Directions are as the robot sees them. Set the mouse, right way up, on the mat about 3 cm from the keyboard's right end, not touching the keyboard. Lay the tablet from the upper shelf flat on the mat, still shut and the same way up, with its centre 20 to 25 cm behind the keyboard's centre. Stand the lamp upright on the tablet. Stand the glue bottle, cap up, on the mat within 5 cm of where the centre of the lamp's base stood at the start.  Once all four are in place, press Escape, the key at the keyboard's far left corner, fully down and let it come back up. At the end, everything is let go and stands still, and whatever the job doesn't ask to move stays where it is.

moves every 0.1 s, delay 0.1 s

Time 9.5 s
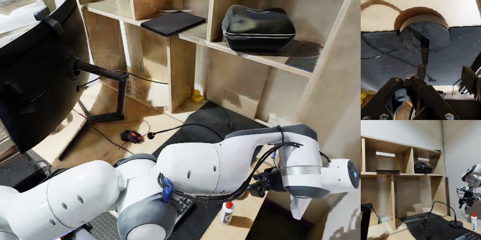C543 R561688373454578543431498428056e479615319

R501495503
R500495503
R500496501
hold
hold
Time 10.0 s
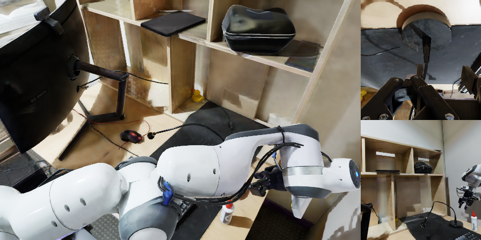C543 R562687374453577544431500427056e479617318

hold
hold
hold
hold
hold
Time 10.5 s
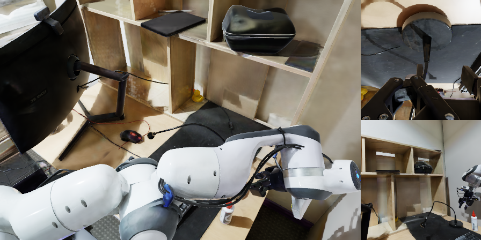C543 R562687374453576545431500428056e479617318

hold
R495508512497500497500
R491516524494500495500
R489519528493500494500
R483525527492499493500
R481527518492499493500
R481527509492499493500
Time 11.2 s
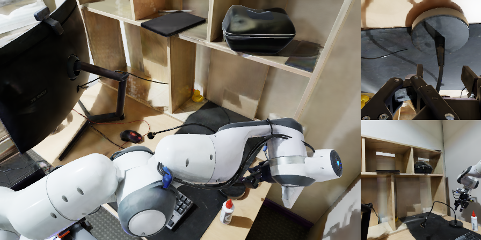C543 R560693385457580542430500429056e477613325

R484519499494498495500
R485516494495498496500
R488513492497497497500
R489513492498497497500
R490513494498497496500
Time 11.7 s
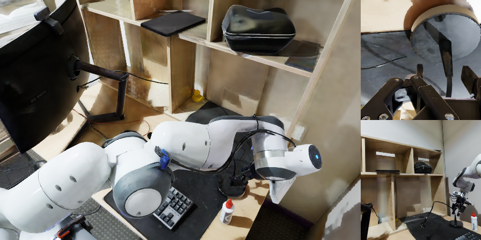C543 R555701390459583539429499430056e473608331

R491511495498497496500
R492509497498497496500
R492507497499497497500
R492507497499497497500
R493507497499497497500
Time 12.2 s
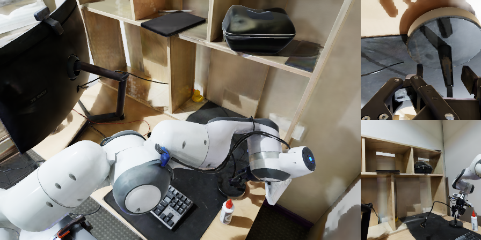C543 R553706391460583538429498430056e473608332

R494505496499497497500
R495503496500497496500
R496502495500497496500
R497501495500497497500
R496499495500497497500
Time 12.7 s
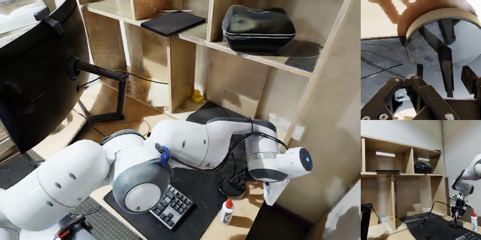C543 R552707391460584538429498430056e472608333

R497499495500497497500
R495500495499498498500
R494502494
R493504494
R495505496
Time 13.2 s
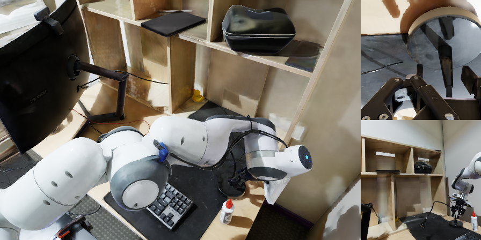C543 R552706391462585537431500428056e471605333

R497505497
R500503499
hold
R502499501
R502499501
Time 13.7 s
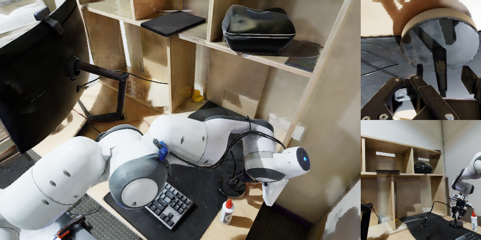C543 R551707390461585536431499428056e471604333

R502499501
R502499501
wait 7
R500502500500500500460
R500502500500500500460
R500502500500500500460
R500502500500500500460
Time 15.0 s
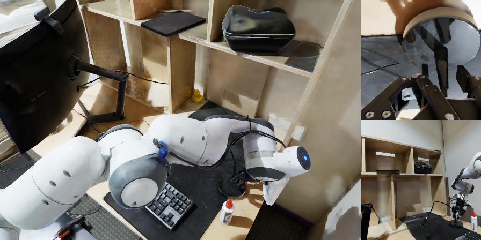C543 R551707390461585537431500428039e471604333

R500502499500500500467
R500502499500500500476
R501501500500500500484
R501501500500500500484
R501501500500500500484
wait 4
R501487500
R501474500
R503472502500507500490
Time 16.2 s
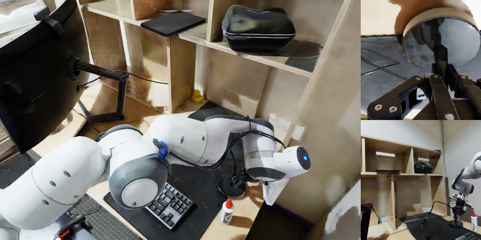C543 R551707390461585536431500428016e471604333

R506471504501515500490
R508472509502522500490
R507474512503527501490
R504474516503529501490
R502473518503530501490
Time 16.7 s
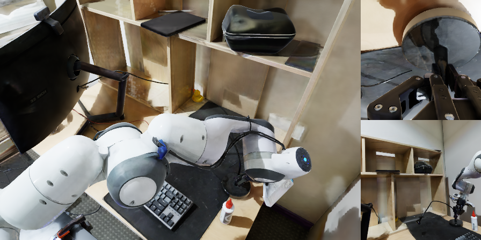C543 R557707390470586541419499442016e470602333

R500476520503528501490
R499479519504527501490
R496484514504519501490
R494487508503513501490
R492489505503507501490
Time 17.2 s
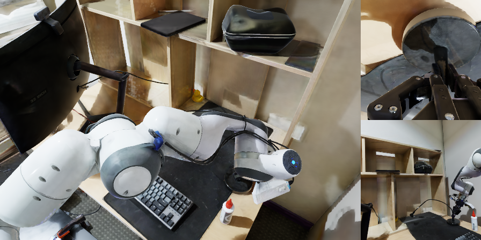C543 R560707395483586548406500467016e468597335

R493492504503505501490
R493495504502505501490
R493498504502504501490
R493501504502504500490
R493501504502504500490
R493500504502504500490
R493500503502504500490
R493500503502504500490
R493500503502504500490
R493500503502503500490
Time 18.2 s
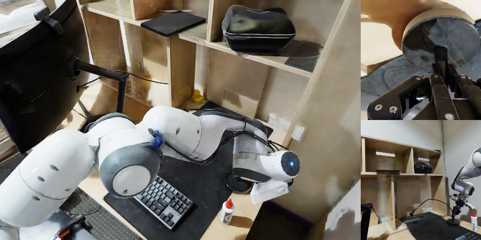C543 R560707396484585549405500469016e467597335

R493501503
R493501502
R493501502
R494501502
R494501501
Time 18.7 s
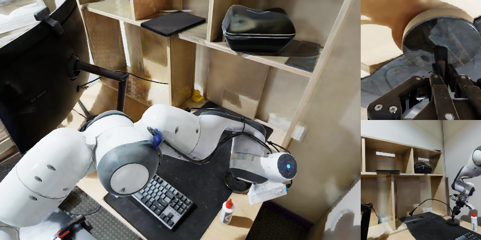C543 R559707396486585551404500473016e466595335

R494501501
R495501501
R495501500
R496501500
R497501499
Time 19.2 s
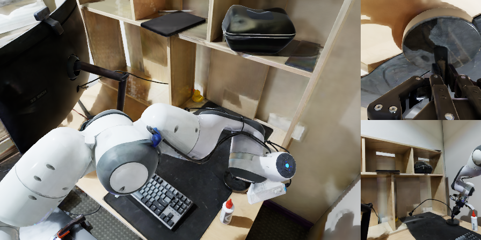C543 R559707397486585551404501473016e466595335

R497501499
R497501498
R497501498
R498501498
R498501498
R498501498
R498501498
R499501498
R499501498
R499500498
R499500498
R500500498499500501534
R500500498499501501534
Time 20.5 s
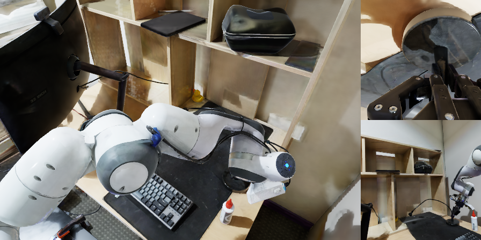C543 R558707397485585551404501471016e466595335

R500500498499501501534
R505499498499501499524
R509496498499501498515
R511495499499501497506
R511494500500501497500
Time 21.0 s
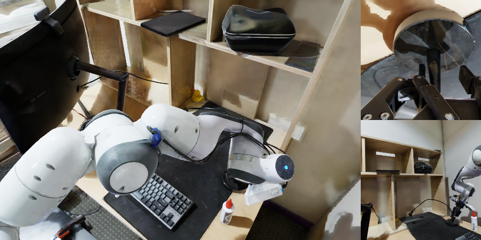C543 R555708396482584551404498471051e466595335

R510495500
R508497501
R505499500
R502500500
hold
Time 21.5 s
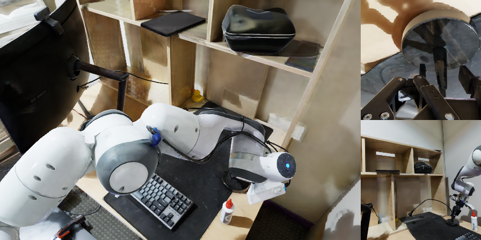C543 R558707396485585551404500471050e466594335

hold
R502487491
R504472483
R505459475
R503449471
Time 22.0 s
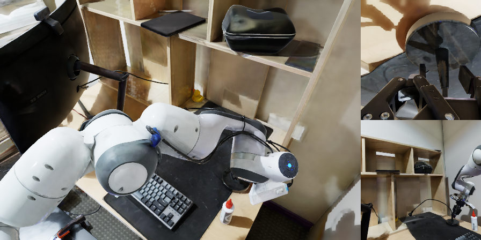C543 R560704394486585551404502472050e466593334

R485442485497500501500
R468440500493499499500
R451441521489498496500
R440444534487498494500
R436448540486499490507
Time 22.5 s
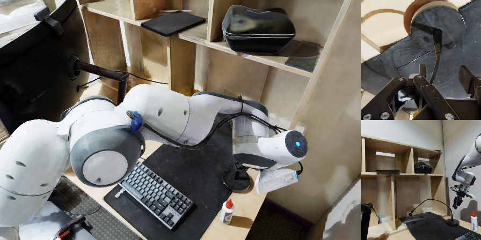C543 R558684393490589545405504470050e458580332

R435452538487499488507
R436454534488500486510
R437455531489501485500
R439456530490501484508
R440457531492502483500
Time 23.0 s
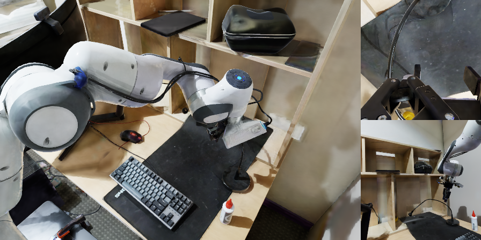C543 R538665411507595529407517466063e436563335

R441457532493502481507
R443458533495501480500
R443459534497501479507
R445460534498501479505
R446461534500501478508
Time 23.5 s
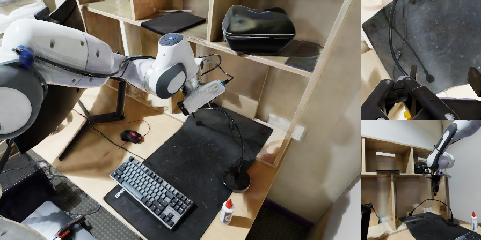C543 R518647427535591521416541464073e420554330

R448461535501500478505
R449461537503499478507
R451461538504499478500
R453461538505499479507
R455460537505500479500
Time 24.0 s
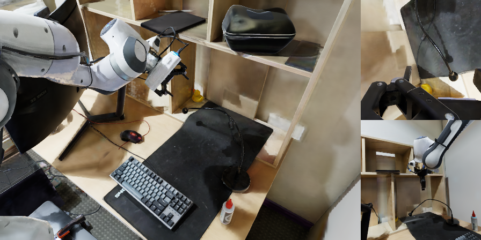C543 R498631445561575526434566464084e411551326

R457458538507499478500
R458455540508499478500
R458455542509498478500
R458455543509498479500
R458455545510497479500
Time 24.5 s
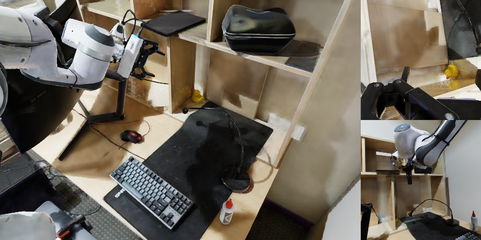C543 R478616461577552538458585469088e406550326

R459457548511496480500
R460458550512495480500
R460459551512494481500
R460458551513494482500
R459457551513493483500
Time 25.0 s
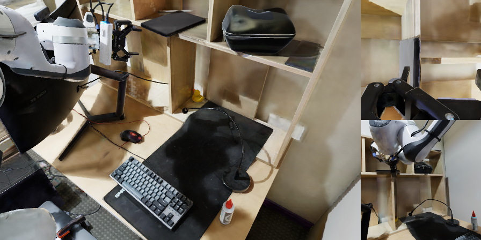C543 R459599478581526552482596481088e401552330

R473470537509496488500
R487483522506499492500
R499493510503502496500
R504497504502502497500
R504498502501502498500
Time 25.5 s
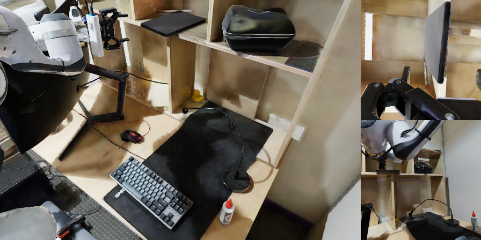C543 R449590488580511560494599490088e397554335

R504499501
R504500501
R502501501
R501501501
hold
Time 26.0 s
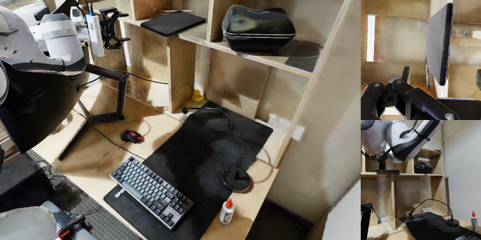C543 R450590489581510558495599490088e397555336

hold
hold
hold
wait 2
R509509505502506499475
R519518511504513497475
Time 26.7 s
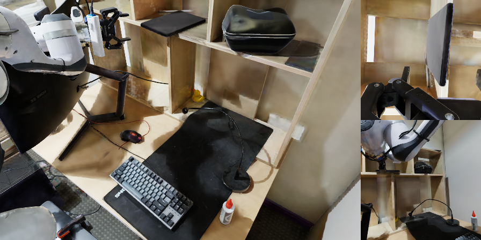C543 R451590489581509558495599491086e396556338

R529522517505518496460
R535525523505521496462
R538520525505518497471
R539514524504514498481
R536509520503510499490
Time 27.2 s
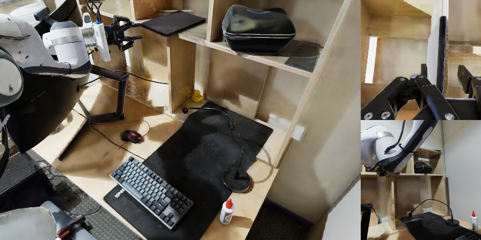C543 R461596493591501541500600497042e394565350

R532505515502506500500
R526502512501504501500
R521502509500503502500
R517503508499502503500
R515504507499501503500
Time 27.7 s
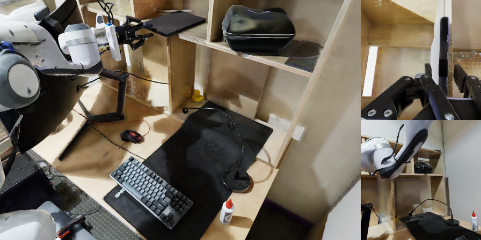C543 R470596498594497534502600501036e395573359

R513505507498500503500
R513506507497500503500
R513507507497499503500
R512507506497499503500
R509506506497499503500
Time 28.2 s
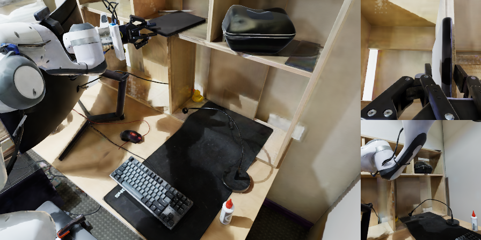C543 R474596499594497534503600502036e397575361

R506506505497499503500
R504505504497499503500
R504506504497500503500
R504506504497500504500
R504505503497500503500
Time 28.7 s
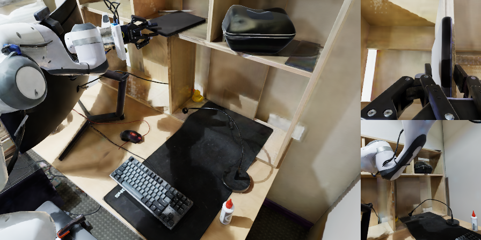C543 R475597500594497534502600502036e397575361

R503503502498500502500
R501502501
hold
hold
hold
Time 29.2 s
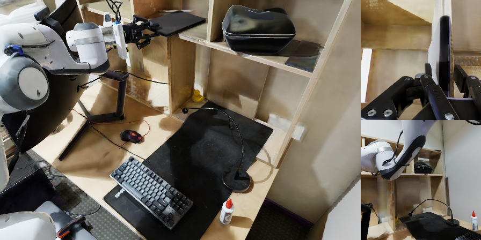C543 R476597500594500534500600500036e398576362

hold
hold
hold
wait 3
R500499499500500500464
R500499499500500500464
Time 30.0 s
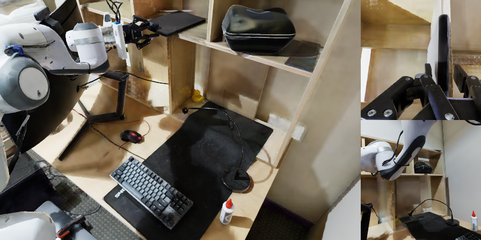C543 R476598501594500534500600500034e398576362

R500499499500500500468
R500499499500500500477
R500501499499500500486
R500501499500500500486
R500501499500500500486
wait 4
R500487499
R500473499
R500473499
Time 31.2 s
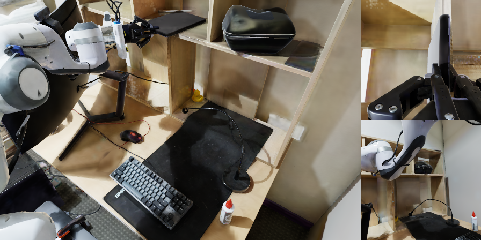C543 R476597500594500534500600500015e398576362

R500474499
R500477499
R500480500
R500483501
R500487501
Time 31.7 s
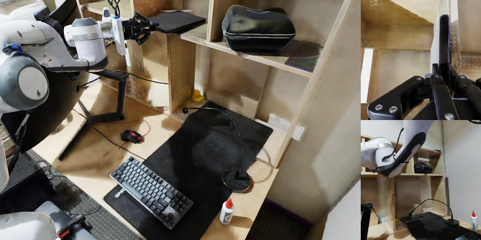C543 R476594500594502534499600498015e399575361

R500490502
R500494501
R501497501
hold
hold
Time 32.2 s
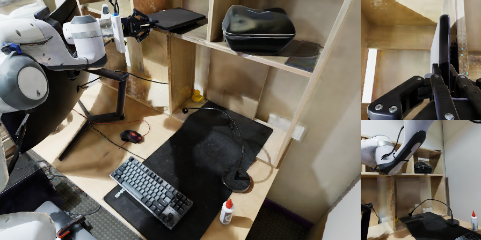C543 R476591500594501534499600499015e399574360

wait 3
R493499488
R485499475
R485500474
R480501463501499500490
R477501454501499501490
R482502458
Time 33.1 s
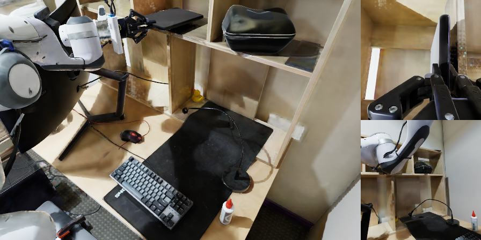C543 R472590496594500535501600499015e397570356

R480501453501499502490
R478499449
R476499447501499501490
R473497443501498501490
R471497442
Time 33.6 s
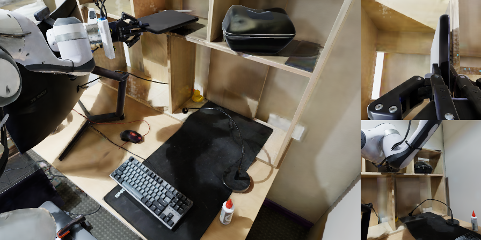C543 R467589484593500537501600498015e396560344

R471496440502498501490
R476498450
R476497451502498501490
R474497450501497500490
R473496451
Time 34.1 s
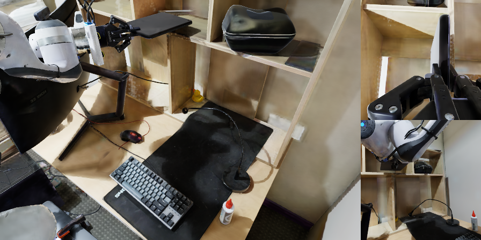C543 R460587469592501539500600498015e398551329

R471495448502497500490
R470494446502498500490
R471498446502498501490
R473502447501499501490
R479514452499499502490
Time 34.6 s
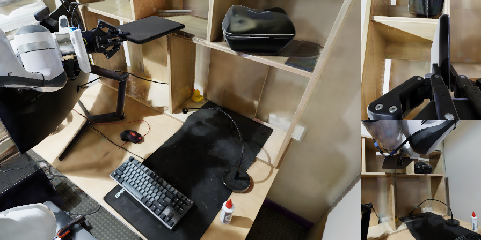C543 R453586455591502541499600498015e402547315

R485524455498499503490
R491534458497500504490
R495539460496500504490
R496537464497501505490
R499539465497501505490
